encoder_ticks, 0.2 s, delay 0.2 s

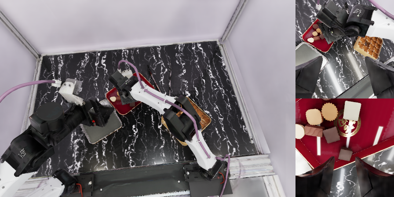R joints 43 131 107 -48 13 31, 374 16 53, 39 5 -92, 17 -99 2, 44. L joints -41 55 67 -35 -3 -26, 234 105 331, 74 -54 -40, -41 -83 37, 87. Camera -19 -45 915, 41 -3 -91, -9 -100 -1
2535,3536,3270,1504,2200,2402,44,1587,2677,2807,1646,2010,1755,87

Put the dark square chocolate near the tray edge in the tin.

2533,3549,3249,1548,2198,2399,44,1587,2677,2807,1646,2010,1755,87
